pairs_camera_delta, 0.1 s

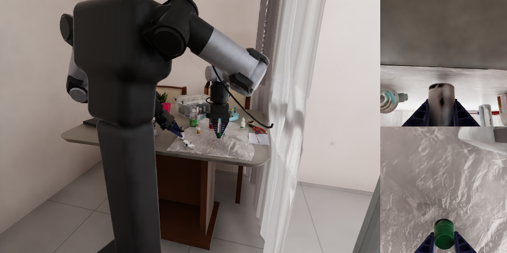R 138 34 1048, 0 92 39, 100 -2 7, 20. L -45 42 1077, 66 73 18, 12 -34 93, 24. Camera 442, 0 -94 -35

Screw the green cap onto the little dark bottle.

R: position x=+0 y=-3 z=-1 rotation rx=+0.0 ry=+0.0 rz=+0.0 grip=-20 | L: position x=-3 y=+1 z=+3 rotation rx=+0.2 ry=-0.1 rz=-0.2 grip=-24
